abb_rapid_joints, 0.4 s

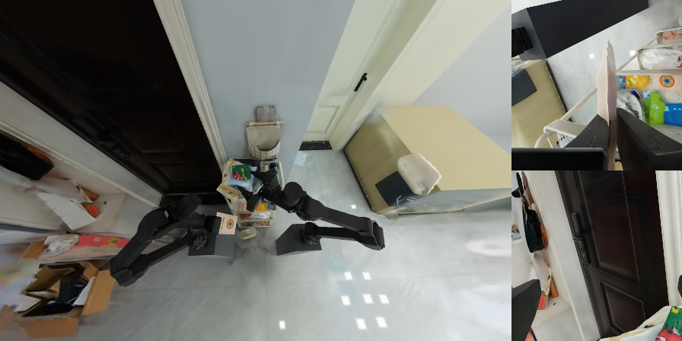R joints 69 55 53 2 12 11, 162 25 601, 55 83 0, 82 -54 -19, 85. L joints -52 35 61 -82 18 137, 36 158 453, 8 -61 -79, 29 77 -56, 2. Camera -107 -1 1094, 53 -2 -85, -4 -100 0
T_ROB_R: MoveAbsJ [68.7,55.0,53.3,1.7,12.1,11.3], vmax, fine, tool0;
T_ROB_R: g_MoveTo 85.5;
T_ROB_L: MoveAbsJ [-52.3,35.1,60.8,-82.2,17.8,137.4], vmax, fine, tool0;
T_ROB_L: g_MoveTo 1.7;

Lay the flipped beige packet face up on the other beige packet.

T_ROB_R: MoveAbsJ [77.6,61.3,36.9,21.7,9.1,0.8], vmax, fine, tool0;
T_ROB_R: g_MoveTo 85.9;
T_ROB_L: g_MoveTo 0.0;
